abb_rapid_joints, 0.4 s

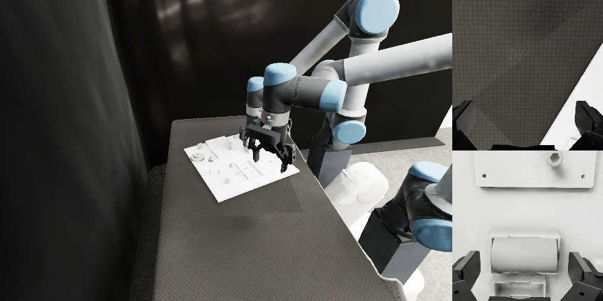R joints -198 -86 136 -140 -90 -127, 403 -244 48, 0 0 -100, 95 32 0, 76. L joints -213 -92 113 -111 -90 -78, 449 119 207, 0 0 -100, 71 -70 0, 85. Camera 672 709 696, -12 -81 -57, -99 15 -1
T_ROB_R: MoveAbsJ [-198.4,-86.1,135.9,-139.6,-90.1,-127.0], vmax, fine, tool0;
T_ROB_R: g_MoveTo 75.7;
T_ROB_L: MoveAbsJ [-212.9,-92.1,113.3,-110.7,-90.0,-78.2], vmax, fine, tool0;
T_ROB_L: g_MoveTo 84.7;

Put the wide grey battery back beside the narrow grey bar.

T_ROB_R: MoveAbsJ [-198.4,-85.4,136.1,-140.3,-90.2,-127.0], vmax, fine, tool0;
T_ROB_R: g_MoveTo 71.7;
T_ROB_L: g_MoveTo 84.8;
